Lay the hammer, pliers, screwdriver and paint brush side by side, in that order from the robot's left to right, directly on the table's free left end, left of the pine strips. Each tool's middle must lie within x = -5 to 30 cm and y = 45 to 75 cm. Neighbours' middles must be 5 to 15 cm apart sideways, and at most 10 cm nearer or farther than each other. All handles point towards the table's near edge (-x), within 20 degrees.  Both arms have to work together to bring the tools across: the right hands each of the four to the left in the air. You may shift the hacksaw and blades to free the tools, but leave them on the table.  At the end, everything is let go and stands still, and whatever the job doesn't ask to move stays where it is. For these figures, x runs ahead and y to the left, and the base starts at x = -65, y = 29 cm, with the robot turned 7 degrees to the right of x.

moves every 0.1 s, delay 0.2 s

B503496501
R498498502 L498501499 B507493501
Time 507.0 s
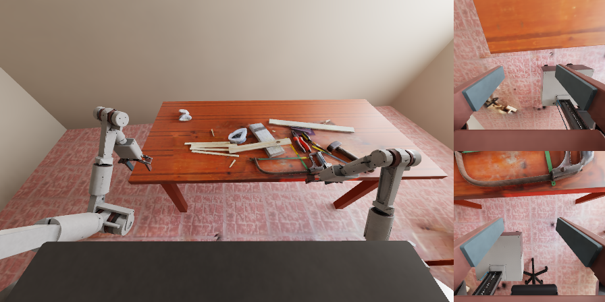C550 R603664340499596529600502498078e618653262 L400662354498600498600502498079e394640293 E500550

R498498502 L498501500 B510489501
B512487501
B513486501
B513485501
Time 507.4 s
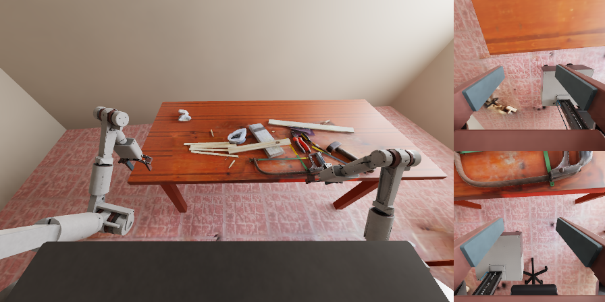C550 R599660338499596529600502498078e614650260 L397658352498600498600502498079e390637291 E500550

B513485501
B513485502
B513486502
B513486502
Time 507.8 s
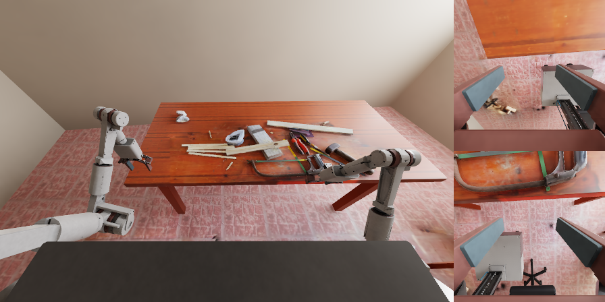C550 R600660335499596529600502497078e614649258 L398658352498600498600502497079e391637291 E500550

B514486502
B514486502
B514485501
B513485501
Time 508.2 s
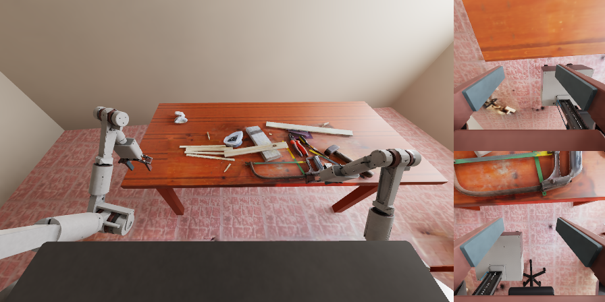C550 R602659338499596529600502498078e617648260 L400657353498600498600501498079e393636292 E500550

B513485502
B513486502
B513486502
B513486502
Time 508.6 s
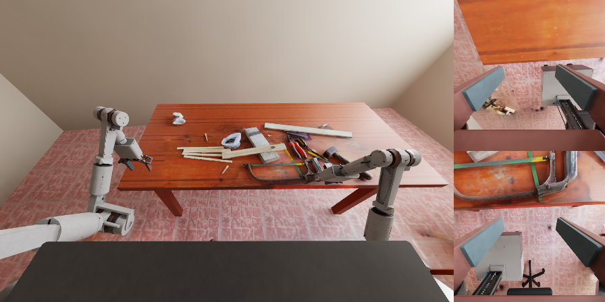C550 R600662334499596529600502497078e615651256 L398660349498600498600501498079e391639288 E500550

B513486501
B513486501
B513486501
B514486502
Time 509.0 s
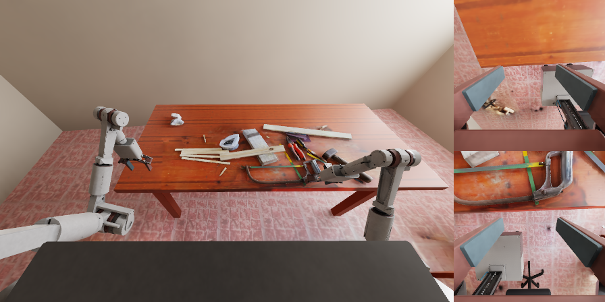C550 R597659337499596529600502498078e612648260 L395657352498600498600501498079e388636291 E500550

B514485502
B514485502
B513485502
B513485501
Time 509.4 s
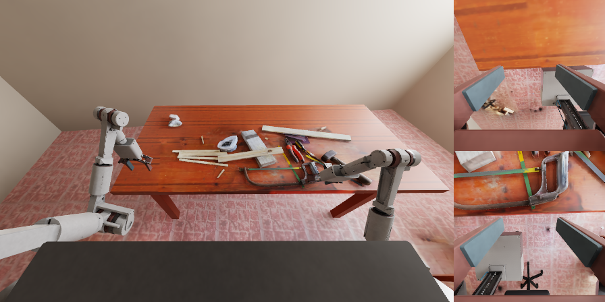C550 R607658339499596529600502498078e623647261 L405656354498600498600501498079e399634293 E500550

B513486501
B513486501
B513486502
B513486502
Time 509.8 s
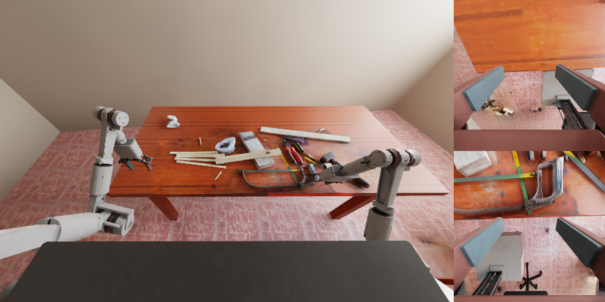C550 R602661342499596529600502497078e616651264 L400660358498600498600501497079e393638298 E500550

B513486502
B514486502
B514485502
B514485501
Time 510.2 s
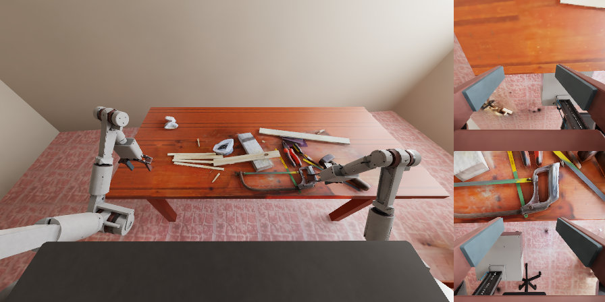C550 R599659339499596529600502498078e614649262 L397658354498600498600501498079e390636294 E500550

B513485501
B513485502
B513486502
B513486502
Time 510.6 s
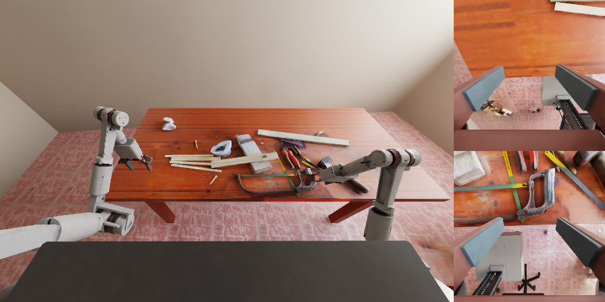C550 R599662337499596529600502497078e614651259 L397660353498600498600501497079e390638293 E500550

B513486502
B513486501
B513486501
B513486502
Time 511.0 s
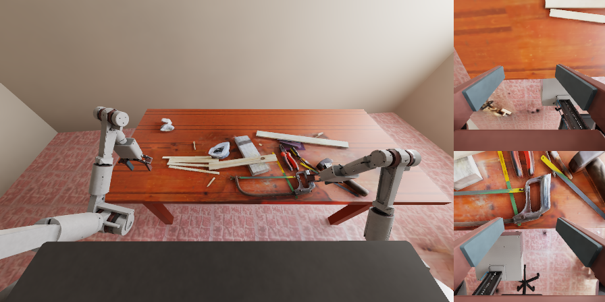C551 R604662336498596529600502499078e620651258 L402660349498600498600501499079e396638288 E500550

B514486502
B514485502
B514485502
B513485501
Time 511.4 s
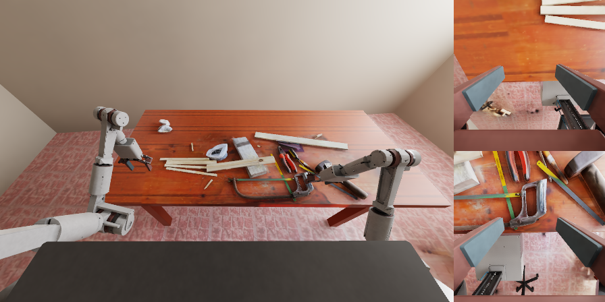C550 R599663338499596529600502497078e614652260 L397661354498600498600501497079e390639293 E500550

B513485501
B510489501
B506493501
hold
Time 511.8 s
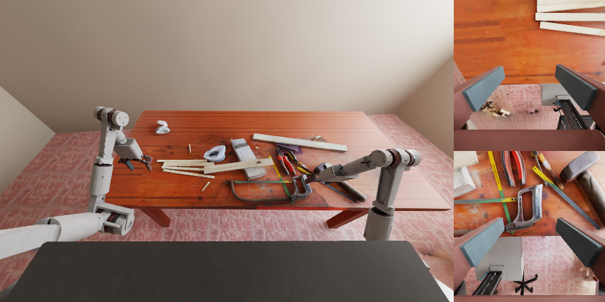C550 R602660336499596529600502498078e616649258 L400658351498600498600501498079e393637290 E500550

hold
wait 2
R503503503500497499500e506499499
R512511513499489498500e523494499
R525521522498480497500e542488499
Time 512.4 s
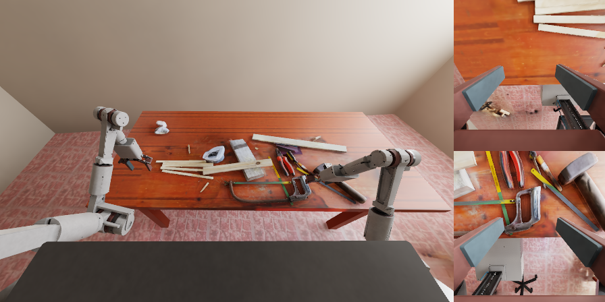C550 R599661337498596530600502499078e617650259 L397659351498600498600501498079e391638290 E500550

R539527526497475496500e557480497
R552529526497475497500e566472495
R564527524498478500500e567466491
R574522519500484501500e563462488
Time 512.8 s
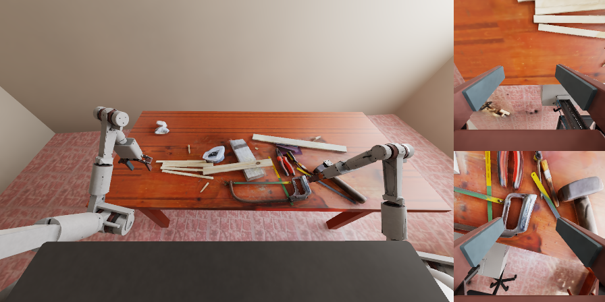C550 R613672348491596525593499536078e637641257 L397659351498600498600501498079e391638290 E500550

R575513515501491501500e552463487
R564505509502495501500e539469489
R541501506e523481492
R519501500e509492497
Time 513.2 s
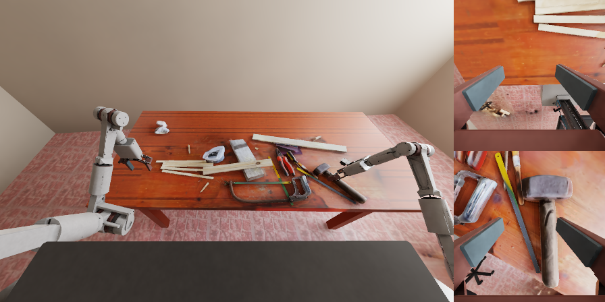C550 R642678356484595525585500553078e658629253 L397659351498600498600501498079e391638290 E500550

R504500500
hold
hold
hold
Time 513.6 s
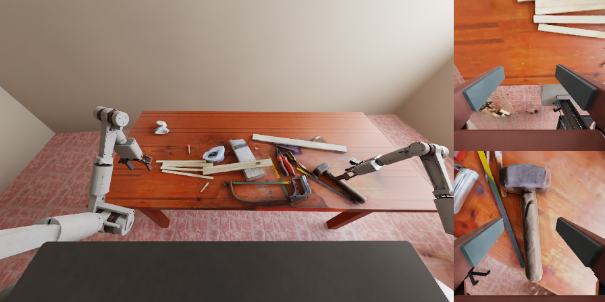C550 R647678356484595525585500553078e662625252 L397659351498600498600501498079e391638290 E500550

hold
R499506501500496500475
R498512502500493500476
R498513502500495500483
R498512502500497500500
R498513502
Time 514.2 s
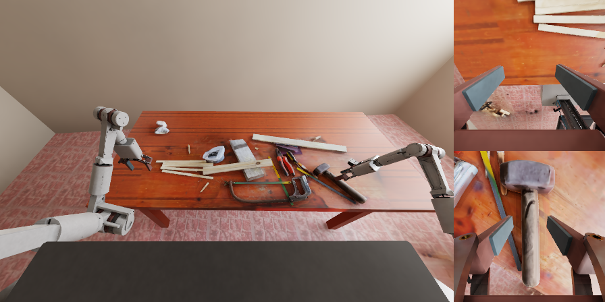C550 R646681357483595524581500559053e662626252 L397659351498600498600501498079e391638290 E500550

R498513502
R498513502
R498513502
R498513502
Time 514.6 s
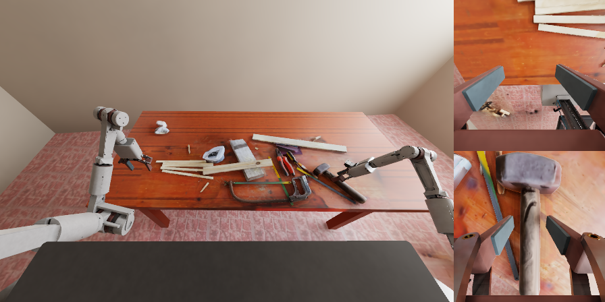C550 R646686358482595524580500560053e660627253 L397659351498600498600501498079e391638290 E500550

R498513501
R499508501500500500460
R499502500500500500460
R500500500500500500460
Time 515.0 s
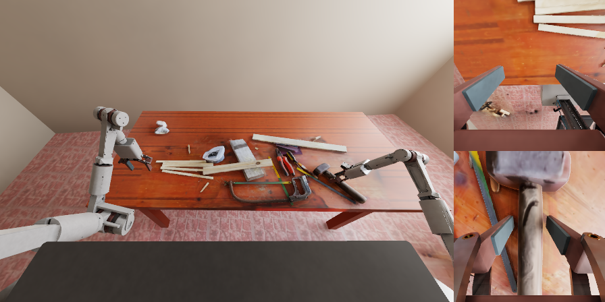C550 R645691359482595524580500560042e659628253 L397659351498600498600501498079e391638290 E500550

R500500500500500500465
R500500500500500500465
R500500500500500500465
R500494500
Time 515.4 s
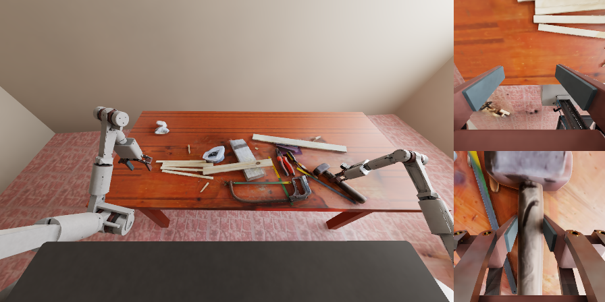C550 R645691359482595524580500560036e659628253 L397659351498600498600501498079e391638290 E500550

R500488500
R500487500
R500485502
R500484502
R500485501
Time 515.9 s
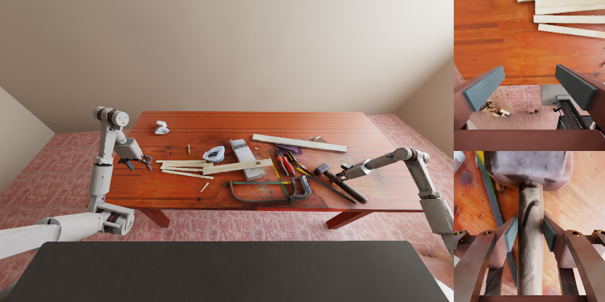C550 R644688357482596523580501560036e660627253 L397659351498600498600501498079e391638290 E500550

R501484502
R500485502
R500485502
R500484501
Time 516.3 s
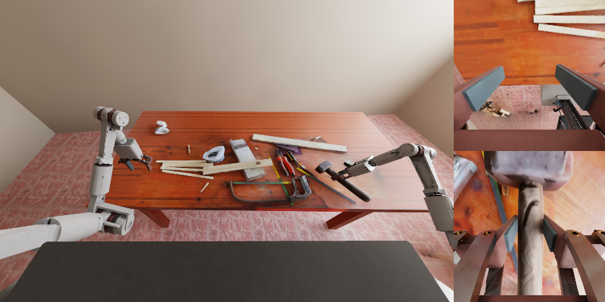C550 R644682357482596523580501560036e661626255 L397659351498600498600501498079e391638290 E500550

R500484502
R500485502
R500485502
R500484502
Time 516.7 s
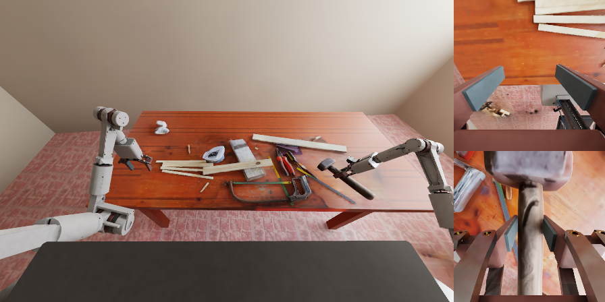C550 R644676357482596523580501560036e662625256 L397659351498600498600501498079e391638290 E500550

R500490502
R501496501
hold
hold
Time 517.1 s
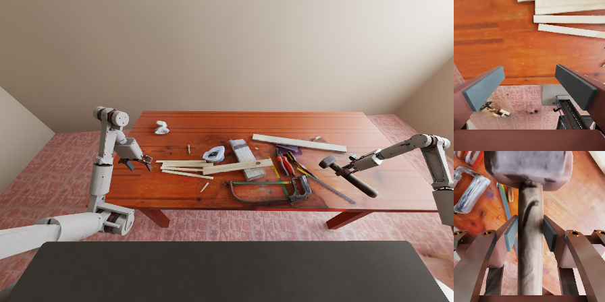C550 R644672358482596523580500560036e662624257 L397659351498600498600501498079e391638290 E500550

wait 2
R495500502e498501502
R483502505499501501490e494504507
R467505509498502503490e489507515
R450506513498501505490e483510521
R436505515497501506490e477511527
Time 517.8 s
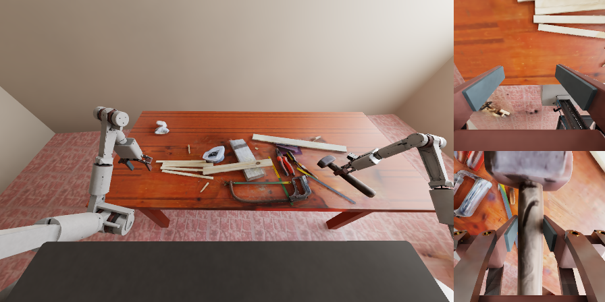C550 R638673360481596522582503558036e659625261 L397659351498600498600501498079e391638290 E500550

R423502517496502505490e472510534
R412499517496502505490e467509539
R405494515497501505490e463507541
R399489512497501504490e458503544
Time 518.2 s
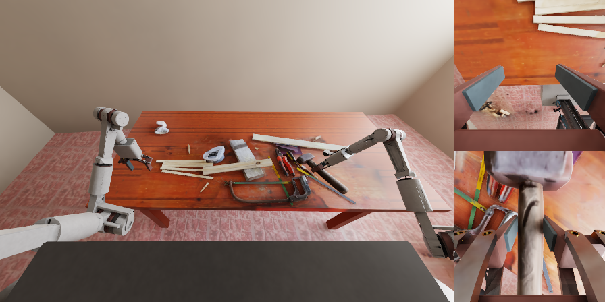C550 R607675366475595517583512554036e648629274 L397659351498600498600501498079e391638290 E500550

R397485508497501502490e455498547
R399481503498500500490e453493548
R401477497499500499490e451489546
R407475493500500498490e451484544
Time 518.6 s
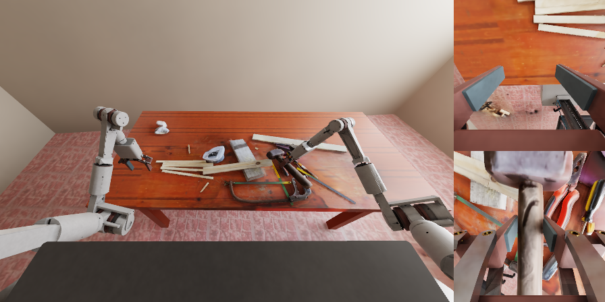C550 R564670369472595514585517550036e630628292 L397659351498600498600501498079e391638290 E500550

R414475490501500496490e451480540
R421476486503501495490e452477537
R429477484505501496490e455477530
R442480484505501495490e459476526
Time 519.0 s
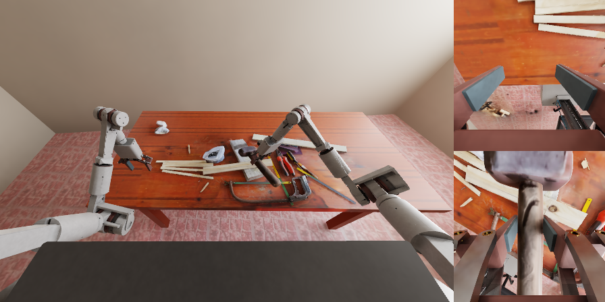C550 R527659365478596515587513548036e610621309 L397659351498600498600501498079e391638290 E500550

R452483484505501495490e463476521
R461485487505501496490e469479516
R470489489505500497490e475483512
R480492492504500498490e483487508
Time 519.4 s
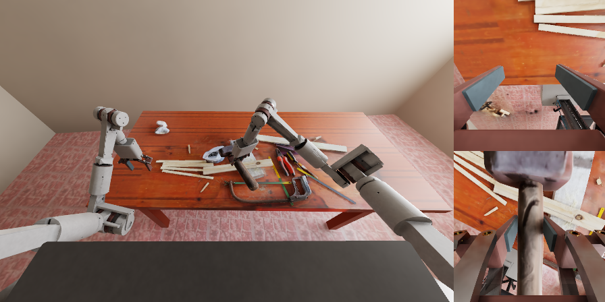C550 R506652358485596523589503546036e595612319 L397659351498600498600501498079e391638290 E500550

R489495496503500498490e490492505
R496498499e495497502
hold
hold
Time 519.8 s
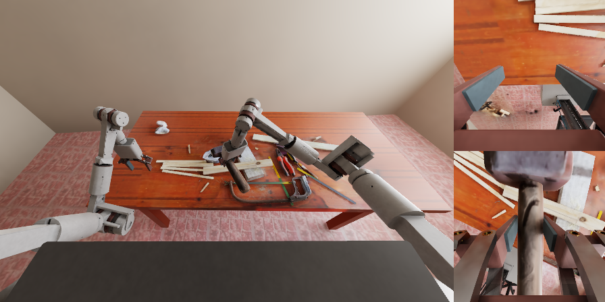C550 R500650356487596527589499546036e589608321 L397659351498600498600501498079e391638290 E500550

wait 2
L504499502e501499502
L515497510501501498500e502495508
L530493520502502496500e504490515
L544489526501502496500e506484523
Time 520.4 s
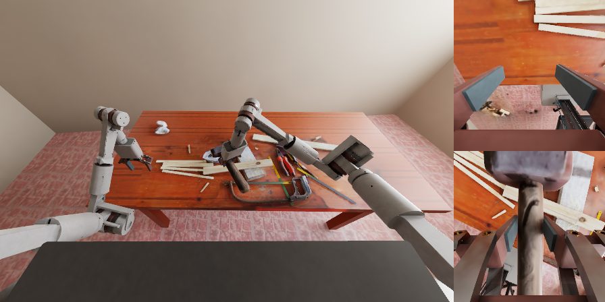C550 R500650356487595527589499546036e589608321 L400659353500600499600500498079e391636293 E500550

L557485529501503495500e508479529
L568481530501503494500e510474533
L575478526499502494500e512468535
L579475520498502494500e513463537
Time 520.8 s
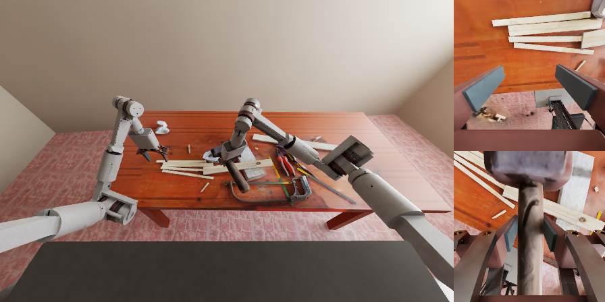C550 R500650356487595527589499546036e589608321 L424653365508600500600492495079e395627303 E500550

L579474512497500495500e514459536
L576475504495498497500e515454535
L571476497493495499500e516450533
L562478493492493501500e516448530
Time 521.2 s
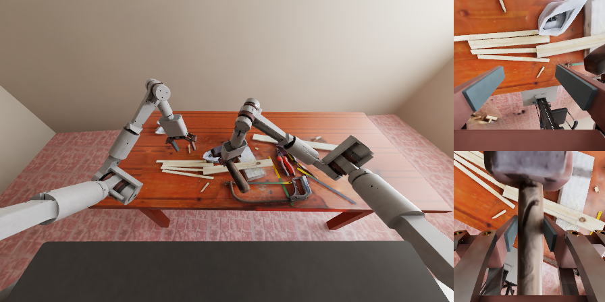C550 R500650356487595527589499546036e589608321 L459643370516598494599484497079e400611318 E500550

L552480491493490503500e516447526
L543483490493488505500e516448521
L535485490493487505500e515450517
L528488492494485506500e514453513
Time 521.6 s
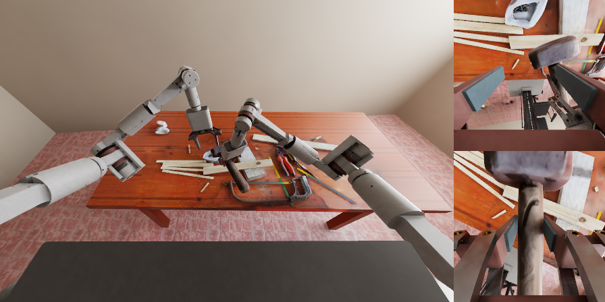C550 R500650356487595527589499546036e589608321 L483635365515598484598487514079e407589329 E500550

L521489496495485506500e513457509
L515489498496486505500e511463506
L510491501498487504500e508470504
L507494501499491503500e506478502
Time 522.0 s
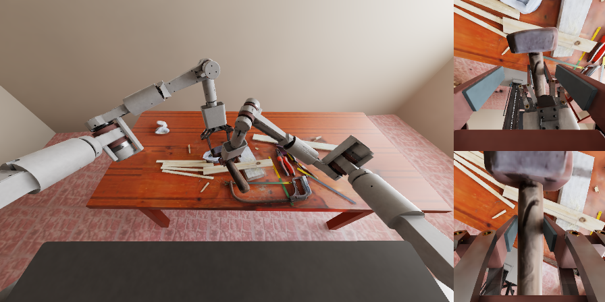C550 R500650356487595527589499546036e589608321 L493630363512597478593497537079e412572334 E500550

L503497501499495502500e504487501
L501498501e502495500
hold
hold
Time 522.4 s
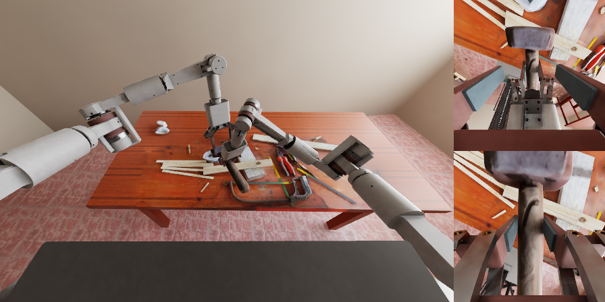C550 R500650356487595527589499546036e589608322 L495629363511597478589500545079e414565334 E500550

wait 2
R499495500
R498490501
R497488502e486508494
R497488502e483512491
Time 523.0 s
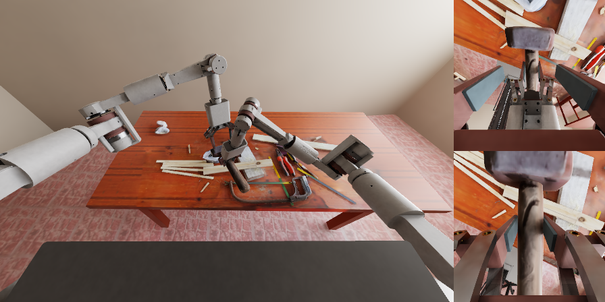C550 R500648356487595527589499546036e587608321 L495629363511597478589500546079e414564334 E500550

R494489499
R495488501
R497488502e485505495
R497488502e482509492
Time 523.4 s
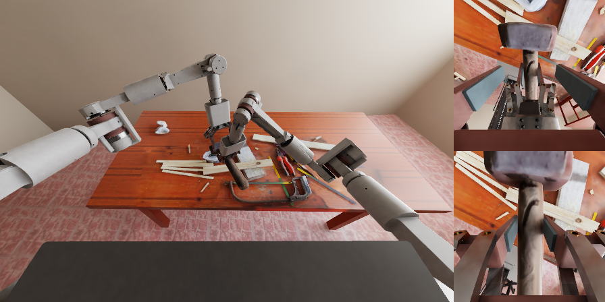C550 R498643357487596527589499546036e582610320 L495629363511597478589500546079e414564334 E500550

R496488499
R498488499
R500488500e487503495
R500487500e484506493
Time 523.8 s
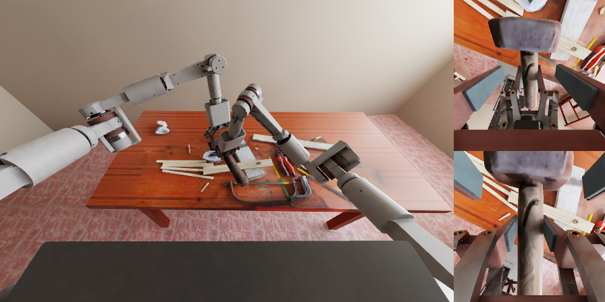C550 R498638358488596527589499546036e577610319 L495629363511597478589500546079e414564334 E500550

R498488498
R499488498
R500488498
R501488497e488502495
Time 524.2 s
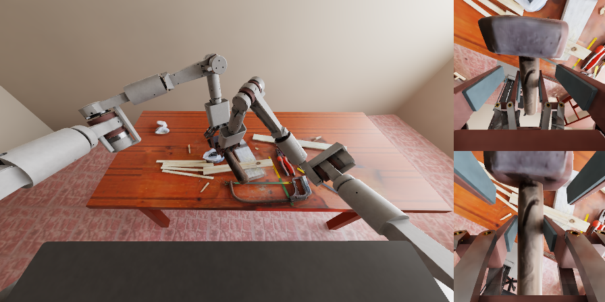C550 R498632357488596527589499546036e573610317 L495629363511597478589500546079e414564334 E500550

R501493498e489505494
R498498498
hold
hold
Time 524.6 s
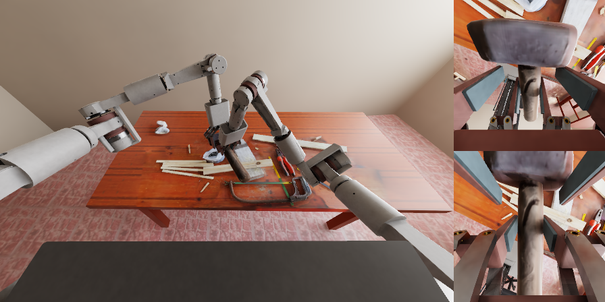C550 R498629356487596527589499546036e570610317 L495629363511597478589500546079e414564334 E500550

hold
L500501500500500500460
L500500500500500500460
L500500500500500500460
L500501500500500500460
